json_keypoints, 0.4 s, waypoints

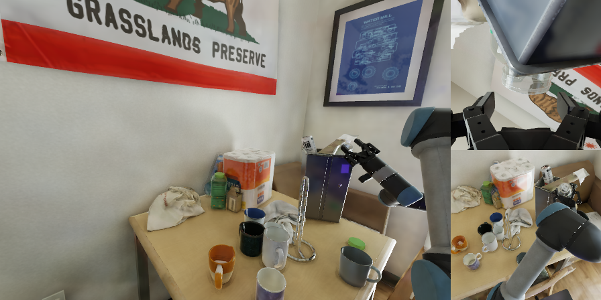R 506 -399 412, 82 -11 57, 38 84 -39, 68. Camera 196 585 540, 76 -61 -20, -62 -78 4
{"arm": {"points": [408.3, -386.3, 344.0, 489.7, -436.1, 429.0, 523.0, -362.1, 394.9]}}

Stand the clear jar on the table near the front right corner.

{"arm": {"points": [397.6, -375.0, 377.0, 478.9, -424.6, 462.2, 512.2, -350.8, 428.2]}}
